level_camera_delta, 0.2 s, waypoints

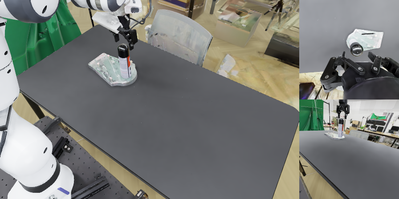R -118 620 829, 1 100 0, -76 0 65, 87. Camera 828, 0 77 63, 100 0 0

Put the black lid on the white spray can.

R495457496500500501500
